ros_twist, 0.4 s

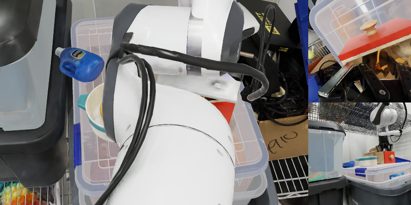R 696 -143 318, 9 -10 -99, 37 93 -6, 44. Camera 146 -5 1009, 61 -4 -79, -6 -100 0

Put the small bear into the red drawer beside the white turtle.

twist: {linear: {x: 0.000, y: 0.001, z: 0.001}, angular: {x: -0.01, y: 0.00, z: 0.00}}
gripper: {position: 0.042}
